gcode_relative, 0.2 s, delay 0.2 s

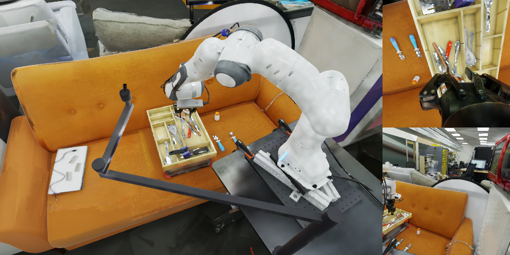R 570 229 213, -4 8 -100, 38 92 6, 51. Camera -259 655 1265, 55 -31 -78, -49 -87 0

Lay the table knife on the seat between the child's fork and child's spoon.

G91 G1 X0.1 Y4.8 Z-0.9 A-1.1 B0.1 C-0.8 S52.1
